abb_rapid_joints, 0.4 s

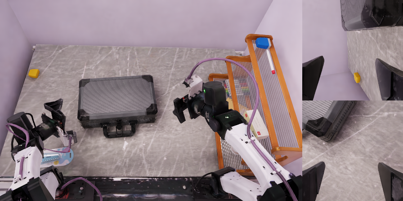R joints 20 60 44 -21 -13 -10, 283 -170 175, 66 48 -58, 58 -81 0, 85. L joints 29 52 15 -3 59 116, 279 309 130, 77 -56 -31, -35 5 -94, 85. Camera -166 1 953, 52 -5 -86, -1 -100 5
T_ROB_R: MoveAbsJ [19.5,59.8,44.1,-20.8,-13.5,-9.9], vmax, fine, tool0;
T_ROB_R: g_MoveTo 85.5;
T_ROB_L: MoveAbsJ [28.7,51.9,15.0,-2.6,58.7,115.5], vmax, fine, tool0;
T_ROB_L: g_MoveTo 85.0;

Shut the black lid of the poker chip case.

Stop;
